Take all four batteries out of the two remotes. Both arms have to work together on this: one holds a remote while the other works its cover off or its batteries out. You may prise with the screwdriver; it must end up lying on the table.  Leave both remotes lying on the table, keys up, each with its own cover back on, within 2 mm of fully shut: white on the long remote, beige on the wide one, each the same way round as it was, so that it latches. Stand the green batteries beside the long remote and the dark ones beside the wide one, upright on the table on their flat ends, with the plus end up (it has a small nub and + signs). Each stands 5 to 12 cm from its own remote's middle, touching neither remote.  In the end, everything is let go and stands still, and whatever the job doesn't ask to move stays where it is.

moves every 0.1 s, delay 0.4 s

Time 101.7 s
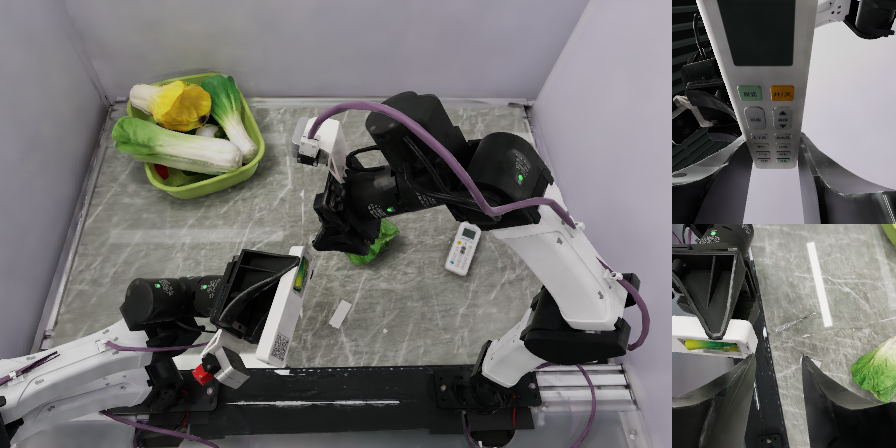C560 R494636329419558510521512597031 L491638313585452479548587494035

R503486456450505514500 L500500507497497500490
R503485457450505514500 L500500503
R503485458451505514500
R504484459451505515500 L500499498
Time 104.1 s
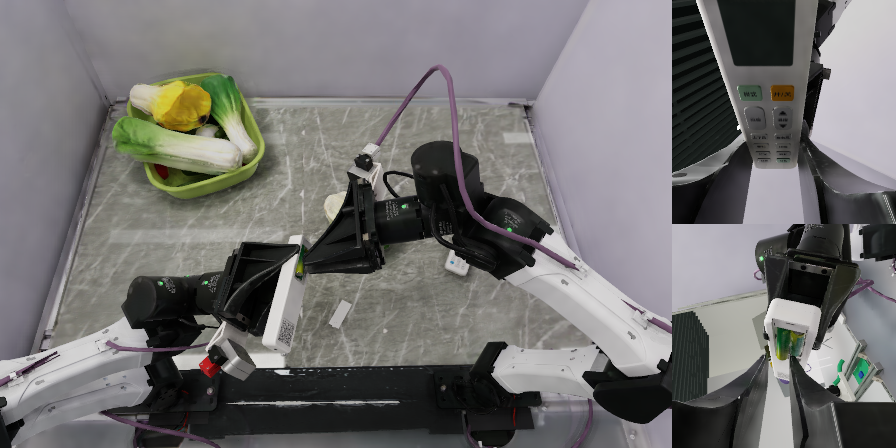C560 R492638318404528494528596495020 L491638317586451487549587493035

R499499502
R499499502
R499499502
R499499502
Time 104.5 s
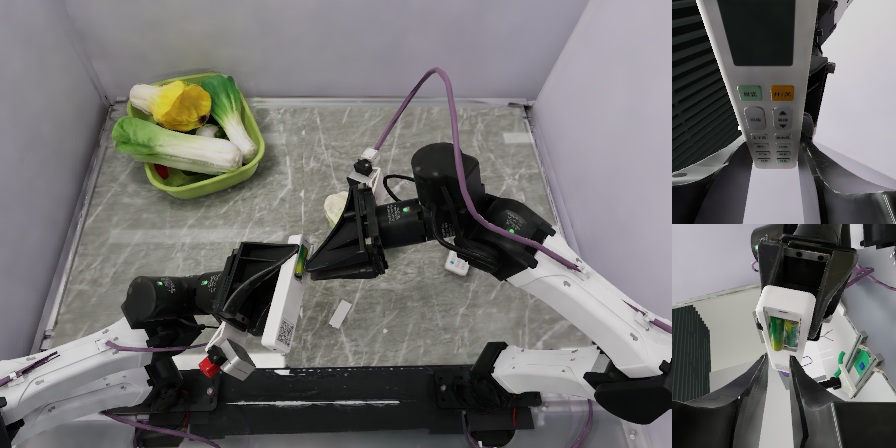C560 R493639317405529491529595494020 L491638317586450487549587493035

R499499502
R499499502
R499499502
R498498501
R497497501
R497497500
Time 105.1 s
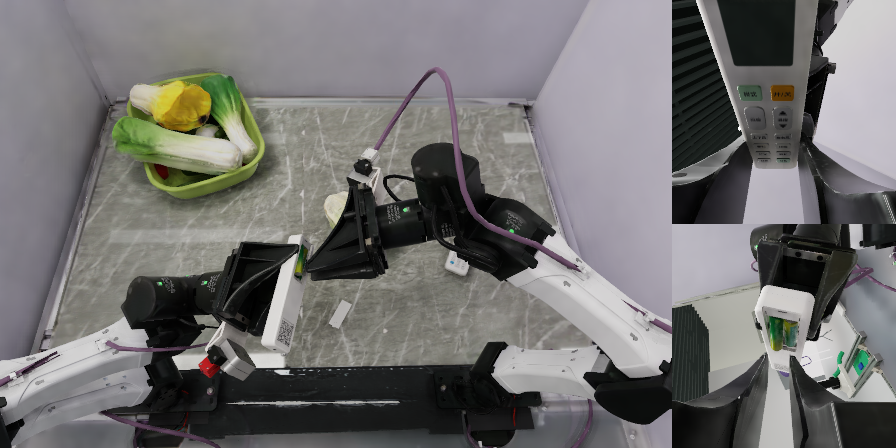C560 R493639317405529491529595495020 L491638317586450487549587493035

R496496499
R497497500
R498497501
R498498502
R498498502
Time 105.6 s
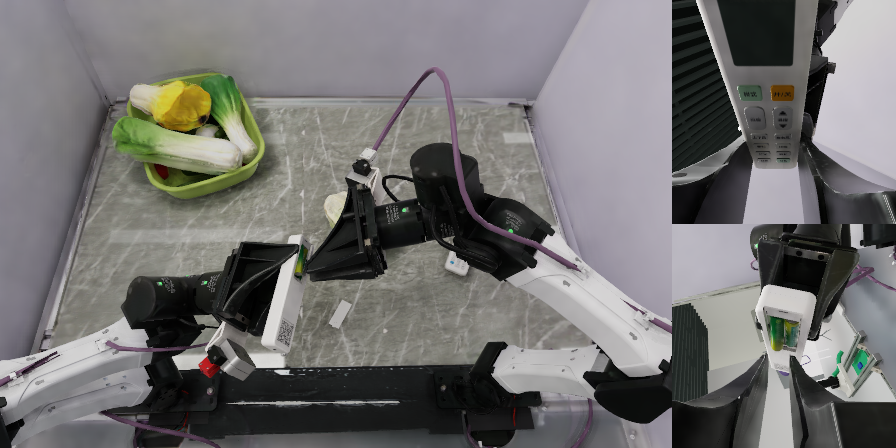C560 R492639316405529491529596495020 L491638317586450487549587493035

R498497502
R499497501
R499497501
hold
